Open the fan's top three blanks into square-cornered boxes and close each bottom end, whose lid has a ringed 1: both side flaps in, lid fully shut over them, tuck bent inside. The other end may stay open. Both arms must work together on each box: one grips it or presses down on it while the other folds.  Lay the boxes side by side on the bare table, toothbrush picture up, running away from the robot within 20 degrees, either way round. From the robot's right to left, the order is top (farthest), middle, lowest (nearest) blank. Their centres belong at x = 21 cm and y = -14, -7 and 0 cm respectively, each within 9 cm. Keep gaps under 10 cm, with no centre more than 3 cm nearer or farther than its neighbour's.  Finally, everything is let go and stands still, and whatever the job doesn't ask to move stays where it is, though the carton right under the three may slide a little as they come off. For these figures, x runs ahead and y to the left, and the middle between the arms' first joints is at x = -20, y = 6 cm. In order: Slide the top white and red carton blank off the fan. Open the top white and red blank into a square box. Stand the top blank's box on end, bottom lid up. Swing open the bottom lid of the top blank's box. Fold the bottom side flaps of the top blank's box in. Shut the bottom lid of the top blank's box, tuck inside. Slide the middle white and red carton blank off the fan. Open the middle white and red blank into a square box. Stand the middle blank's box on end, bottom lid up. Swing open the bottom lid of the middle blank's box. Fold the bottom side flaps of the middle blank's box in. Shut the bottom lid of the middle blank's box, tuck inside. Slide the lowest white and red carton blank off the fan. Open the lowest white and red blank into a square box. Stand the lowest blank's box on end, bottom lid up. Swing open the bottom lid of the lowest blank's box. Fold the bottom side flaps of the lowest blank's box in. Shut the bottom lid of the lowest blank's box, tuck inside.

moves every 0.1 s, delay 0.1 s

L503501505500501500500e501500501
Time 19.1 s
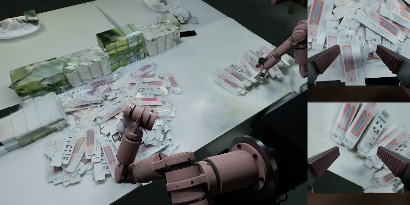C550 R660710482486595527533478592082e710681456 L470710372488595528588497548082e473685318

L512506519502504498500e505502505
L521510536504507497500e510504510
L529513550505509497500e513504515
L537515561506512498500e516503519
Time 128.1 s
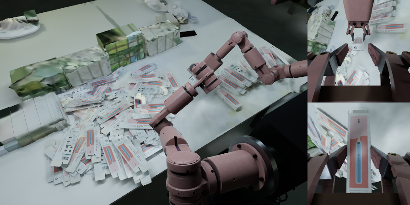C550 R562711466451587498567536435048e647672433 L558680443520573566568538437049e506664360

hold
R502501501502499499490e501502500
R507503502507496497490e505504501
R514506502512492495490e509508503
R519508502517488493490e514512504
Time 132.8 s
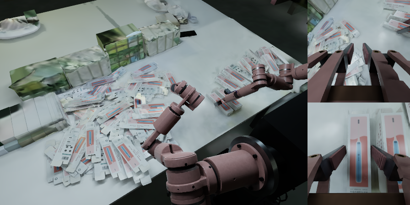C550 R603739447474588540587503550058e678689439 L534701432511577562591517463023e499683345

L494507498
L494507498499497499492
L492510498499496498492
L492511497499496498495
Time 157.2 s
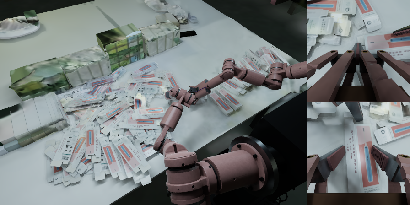C550 R551739454449583522507478597061e657681433 L529739456504581558600501492000e509684346

hold
hold
R501499502500495500521
R501499505501491500521
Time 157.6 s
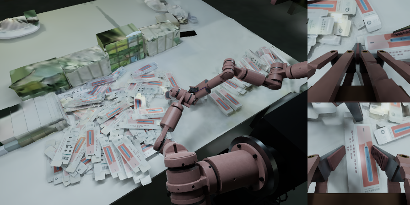C550 R551739453448583520503478598065e658681434 L529739456504581558600501492000e509684346

R502500508501492500516
R499502505499496500500
R497503504
R498501501
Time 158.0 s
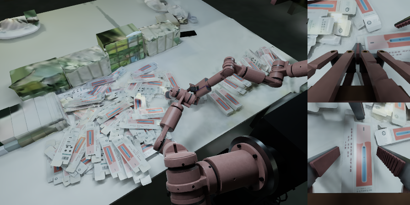C550 R551740456447583516496479598081e659680437 L529739456504581558600501492000e509684346

R499502500495500500500
R498504500492500500500
R499504501493501499500
R499501500496501500500
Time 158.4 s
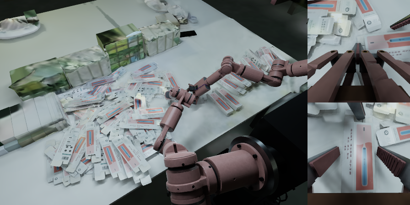C550 R550742456447585508496488599082e658679437 L529739456504581558600501492000e509684346

R499501500496500500500
R501503499495500499500
R500502500496500500500
R500502500496500500500
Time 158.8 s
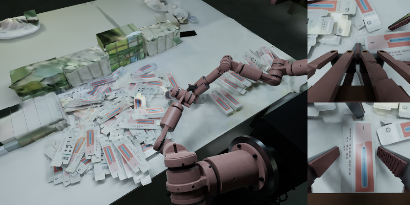C550 R550742456448585503496493600082e657677437 L529739456504581558600501492000e509684346

R501502500496500500500
hold
R501501500
R501502500499500500500
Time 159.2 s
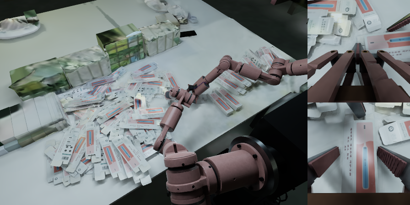C550 R550743455447585500496497600082e656677438 L529739456504581558600501492000e509684346

R501502500
R501502500498500500500
R501500500499500500491
R501499500500500500491
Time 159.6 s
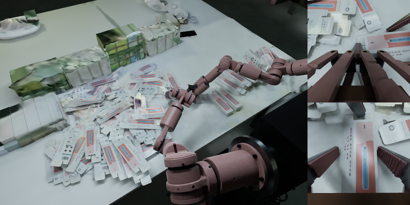C550 R550743455447585498496500600081e656677438 L529739456504581558600501492000e509684346

R501499500500500500484
R502499501500500500487
R502499501500500500488
R503499500500499499490
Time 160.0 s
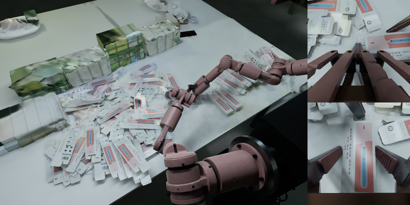C550 R550742455446584498497500600072e657677438 L529739456504581558600501492000e509684346

R502499500501499499491
R501500500501500500493
R501501500500500500493
R500501500500500500493
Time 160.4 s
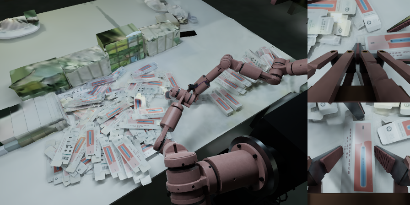C550 R551742455447585499497499600070e657677438 L530739456504581558600501492000e509684346

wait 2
R501500500
R501499500
R502498500503499500490
R502496500506499500490
R502495498509500500491
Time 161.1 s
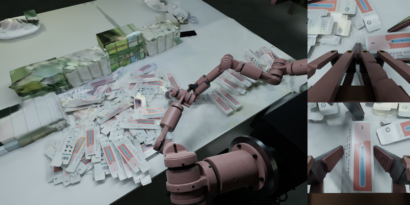C550 R551740455446584502497495600066e658678438 L530739456504581558600501492000e509684346

R502495497511500500493
R502493495512499501492
R503492494512499501493
R502496496507499500494
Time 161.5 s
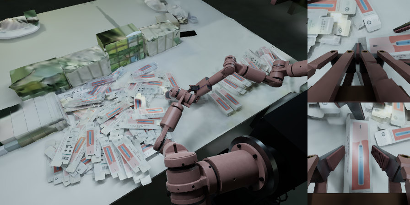C550 R552737454446582517497477597059e660681437 L530739456504581558600501492000e509684346

R500499498
hold
hold
hold
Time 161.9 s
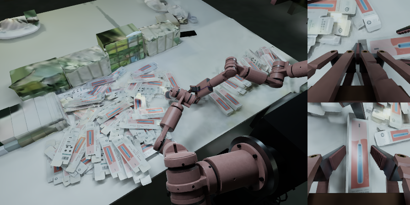C550 R552737454446582518496476597058e660681437 L530739456504581558600501492000e509684346

R500502500492500500508
R499504499485500499508
R500504501485501499496 L500494500
R500502499485501500494 L500488500
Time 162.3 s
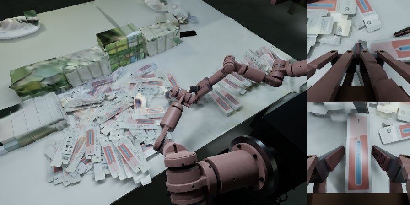C550 R552740453447585504495492600063e660680438 L529739456503582557600501492000e509684346

R501500500492501500487 L500486499
R501498500499501500492 L501487497
R501498499500500500495 L501490497
R500499498500500500487 L500492496
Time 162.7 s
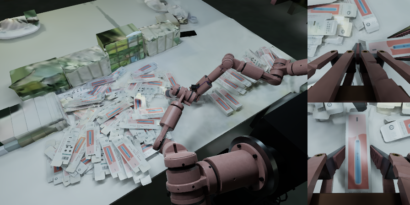C550 R553740453448585498496500600050e659678439 L529734454503582557600501492000e509684346

R500499499500500500487 L501492494
R500499500500500500488 L501493494
R500499500500500500488 L501494495
R500499499500500500488 L500496497
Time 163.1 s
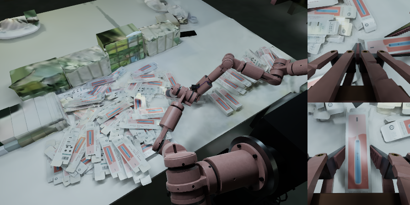C550 R553739452448585498496500600050e659678439 L530732451504582557600501492000e508685345

L500497497
L501496496
L501496497
L500496497
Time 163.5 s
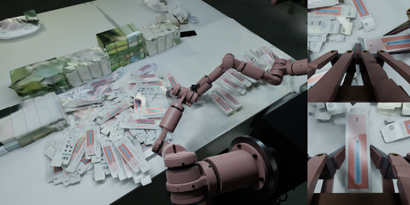C550 R553739452448585498496500600050e659678439 L530730449504582557600501492000e508685345

L500496497
L501497498
L501497498
L500497498
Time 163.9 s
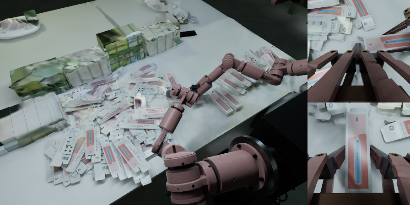C550 R553739452448585498496500600050e659678439 L530729448504582557600501492000e508686344

L500498499
L500498499
L500498499
L501498499
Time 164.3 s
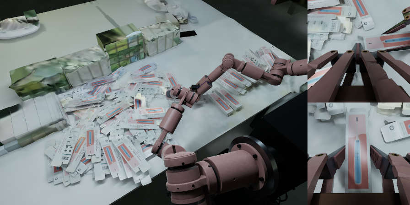C550 R553739452448585498496500600050e659678439 L530729447504582557600501492000e508686344

L501498499
L500497499
L500497499
L501497499
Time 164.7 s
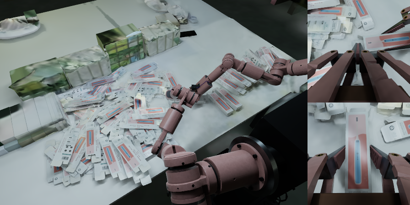C550 R553739452448585498496500600050e659678439 L530728447504582557600501492000e507686343

L501498499
L500498499
L500497499
L500497499
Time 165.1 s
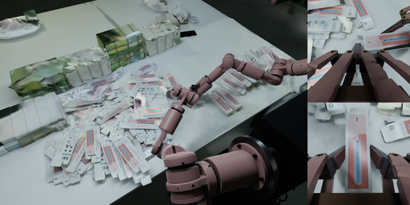C550 R553739452448585498496500600050e659678439 L530727446503582557600501492000e507687343

hold
hold
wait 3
R501494502 L500497497500499498514
R502489503 L499494493500497498505
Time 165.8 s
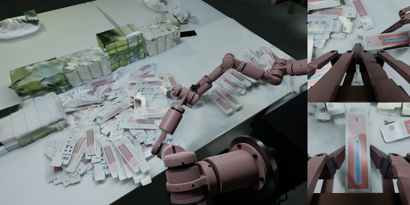C550 R554739452448585498496500600050e659678439 L530726445504582557600500492002e507687343

R502487504 L499494493499497499500
R502486504 L499494493499498498500
R502486504 L499493493500497498500
R501487504 L499493493500497498505
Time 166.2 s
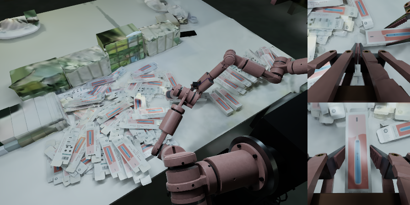C550 R555733453448585498496500600050e659676441 L529724442503582557600498497001e508688342

R501487504 L499494493500497498505
R501491502 L499496496500498499505
R502492505500500499490 L501496496500499499508
R505491507 L502493495500498499508
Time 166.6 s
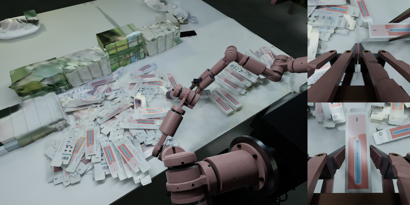C550 R555728455449586498496500600050e659675443 L529722439503582557600496500003e508688342

R504489508 L502492495499497498506
R504489509 L502492495499497498500
R505489509500500499490 L502492495500497499500
R505490508 L502492495500497498500
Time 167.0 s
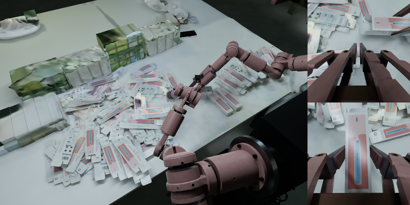C550 R557724458449586498496500600050e659672446 L529718437502583556600494506007e510688342

R504489508 L502492495500498498500
R503493506 L502494497
R502492505 L503494498500498499507
R503489505500500499490 L504492497499497498507
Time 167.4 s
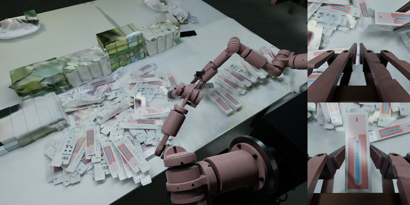C550 R559720461450587498496500600050e659670448 L530716435502583555599491509009e511688343

R503487506 L505491498500497498505
R503487506 L504491498500497498500
R503488506500500499490 L505492497499497498500
R503488506 L505491498500497498500
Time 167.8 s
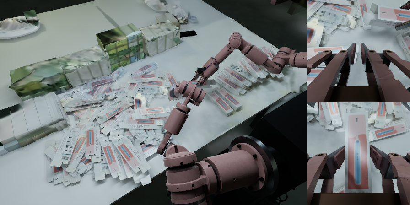C550 R561715463451587498496500600050e659667450 L532712433502584555598489514013e514687344

R503487506 L505490498500498499500
R502492504 L503494499
R500498501496507499490 L504493500500498498508
R500500500491515499490 L506490499500496497508
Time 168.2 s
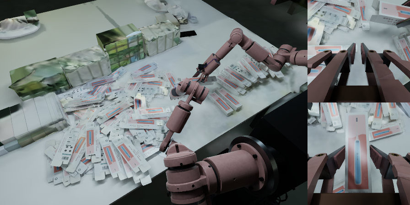C550 R562712465452588498501503600050e658665451 L534709433502584554598487517016e516685346

R499499500490516500490 L508488499500496498505
R499499500491516500490 L509488499500496498500e501491508
R500500500491516499490 L508488500500496498500e499491509
R500500499495510500490 L504492500
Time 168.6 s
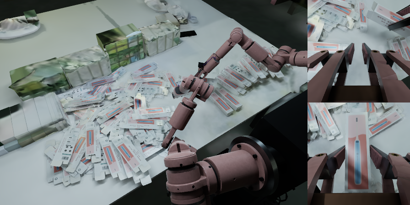C550 R561711465452587498527517595050e657665449 L537704432501584554596483524020e519682349

R500500499495510500490 L505492501500498498508
R500500500491515499490 L507490501499496497508
R499500500490516500490 L509488501499496498505
R499500499491516500490 L509488502500497498500e499489509
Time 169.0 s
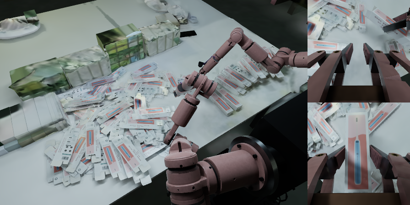C550 R561711465451587497546528585050e656666448 L540700432501585553594481528027e520679352

R500500499491516499490 L508488502500497498500e495489509
R500500500494510500490 L504492501
R500500500495510500490 L505492502500497499508
R500500500492515499490 L507491502500496497508
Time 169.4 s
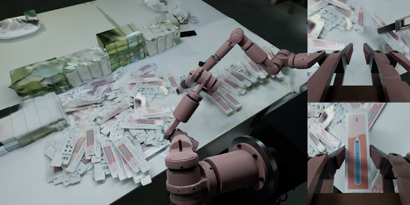C550 R562711465452587498562536570050e655667446 L542696433501585553592479533029e521675355

R499500499491516500490 L509489503500496497505e499488508
R500500499491516500490 L509489503499496498500e497485510
R500500499490516499490 L507488504500497499500
R499500500494510500490 L505492502500498499500
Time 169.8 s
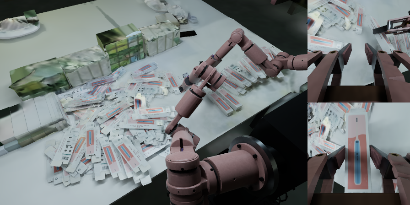C550 R561711465452588498577544546050e654668444 L546692434501585553589475539034e522671358

R499500500495510500490 L505493502500497498500
R500500500491515499490 L508490504500496498500e498487508
R500499499490516500490 L509489504499497498500e496483509
R500500499491516500490 L507489504499497498500
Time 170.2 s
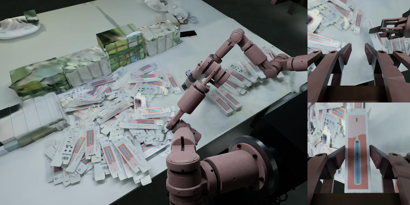C550 R561711465452587497585548523050e652669443 L549688435501586552586473543034e523666360

R500500500491516499490 L508488505500496498500
R499500500495510499490 L505492503
R499500499495510500490 L505493503500498498500e494488506
R500500499492515500490 L507491504499496498500e494484507
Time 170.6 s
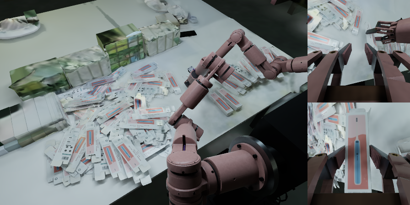C550 R561711465452588498588548497050e651670440 L552684437501586551582470549034e525660363

R500500500491514500490 L505489505500496499500
R500500500492513500490 L506490505500497498500
R500500500494512499490 L506492504500498498500
R499500499494510500490 L505493503500498499500
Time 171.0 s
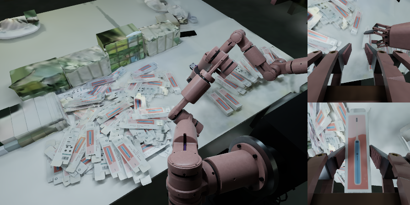C550 R562711465452588498585546476050e650670439 L554680439500586551580469552034e524656365

R499499499495508500490 L504495503500498499500e495489504
R500500499496507500490 L504494503500498499500e493488504
R500500500496508500490 L502495503499498499500
R500500500496507500490 L503495503
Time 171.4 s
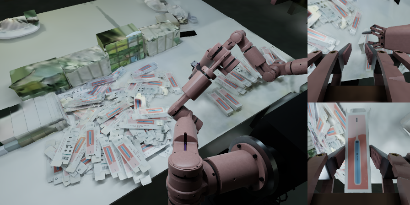C550 R561711465452587498581544462050e649670437 L556678440500587550577468555034e524652366

R500500500496506500490 L503495502500498499500
R500500500496506499490 L502496502
R499500500497505500490 L502496502
R500500500498505500490 L502497502500499499500e496492502
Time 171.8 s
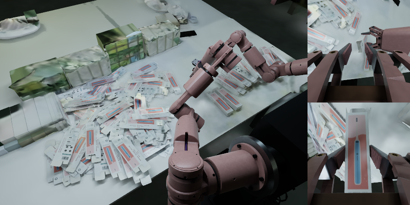C550 R561711465452588497578541453050e648671436 L557677441500587550576467556034e525650366

R500499499498505500490 L502497502e495492502
R499500499497504500490 L500497502
R500500500498503500490 L501497502500499500500
R500499500498503500490 L502498501
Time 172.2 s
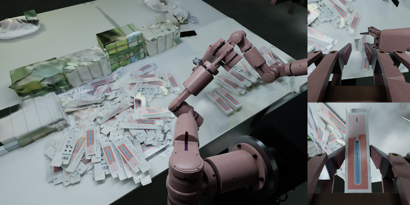C550 R561711465452588497574539446050e647671435 L557676442500587550575467557034e524647367

R500500500498503500490 L502498501500499499500
R500500500499503500490 L501498501
R500500500499503500490 L501498501
R499500500498502500490 L501498501
